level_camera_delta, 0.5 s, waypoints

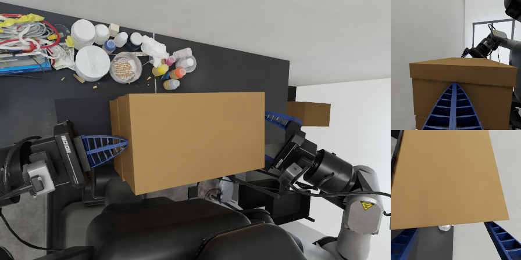R 419 458 -58, -65 61 46, -2 -62 79, 102. L 96 453 -66, 93 -30 22, 23 -2 -97, 0. Camera 885, 48 87 -9, 87 -49 0

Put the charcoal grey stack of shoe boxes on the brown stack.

R419498504498483518500 L434500489502475494500
